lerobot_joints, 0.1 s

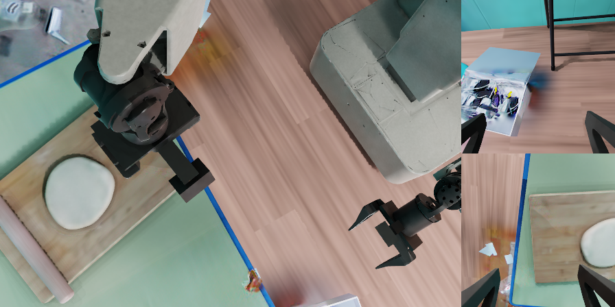R joints -90 -22 82 65 10 -36 98, 724 -40 156, 1 0 -100, 99 12 1, 70. L joints -23 9 1 -112 2 37 -1, 471 280 -231, 78 6 -62, -2 -99 -13, 89. Torso joints -520. Base. Camera 716 137 763, -11 -17 -98, -85 53 0
{"right_j1.pos": -89.5, "right_j2.pos": -21.9, "right_j3.pos": 82.0, "right_j4.pos": 65.4, "right_j5.pos": 9.7, "right_j6.pos": -35.8, "right_j7.pos": 98.4, "right_grip.pos": 78, "left_j1.pos": -23.1, "left_j2.pos": 9.0, "left_j3.pos": 1.2, "left_j4.pos": -111.6, "left_j5.pos": 1.9, "left_j6.pos": 37.3, "left_j7.pos": -1.3, "left_grip.pos": 99, "t1.pos": -520.0, "forward.pos": 0.0, "left.pos": 0.0, "turn_left.pos": 0.0}

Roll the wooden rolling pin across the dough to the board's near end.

{"right_j1.pos": -89.5, "right_j2.pos": -21.9, "right_j3.pos": 82.0, "right_j4.pos": 65.4, "right_j5.pos": 9.8, "right_j6.pos": -35.8, "right_j7.pos": 98.4, "right_grip.pos": 78, "left_j1.pos": -23.1, "left_j2.pos": 9.0, "left_j3.pos": 1.2, "left_j4.pos": -111.6, "left_j5.pos": 1.9, "left_j6.pos": 37.3, "left_j7.pos": -1.2, "left_grip.pos": 99, "t1.pos": -520.0, "forward.pos": 10.0, "left.pos": 0.0, "turn_left.pos": 0.0}
